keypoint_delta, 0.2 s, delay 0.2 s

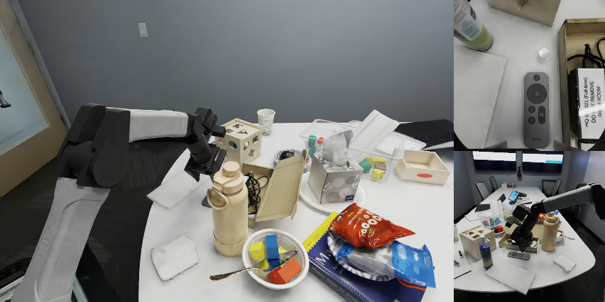R -88 485 609, 17 90 41, 92 0 -38, 59. Camera 569, -2 52 85, 100 4 0

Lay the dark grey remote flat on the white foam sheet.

R502504500496502499504502495
